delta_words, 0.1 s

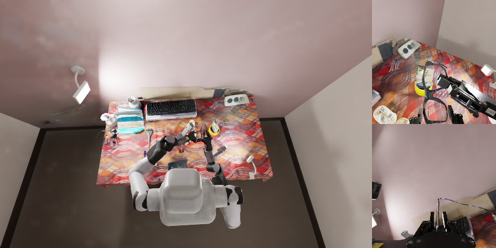R 121 1013 355, -21 -27 94, 78 54 33, 17. L 81 1070 342, 76 55 36, 51 -15 -85, 55. Camera 1300, -1 93 38, 100 1 0

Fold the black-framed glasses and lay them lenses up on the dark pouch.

R right 4 down 4 near 12 tipaway 0 open 1 L right 0 close 15
